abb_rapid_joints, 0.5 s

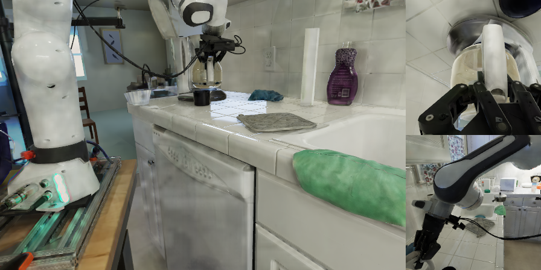R joints 25 11 18 -112 41 142 -75, 467 516 163, 0 61 -79, -100 1 1, 27. Camera 271 -630 185, 13 95 -29, 99 -14 -5
MoveAbsJ [25.2,11.1,17.7,-111.7,40.8,141.9,-74.8], vmax, fine, tool0;
g_MoveTo 27.3;

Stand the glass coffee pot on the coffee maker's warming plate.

MoveAbsJ [26.5,11.9,18.2,-112.5,40.2,144.7,-73.4], vmax, fine, tool0;
g_MoveTo 0.2;
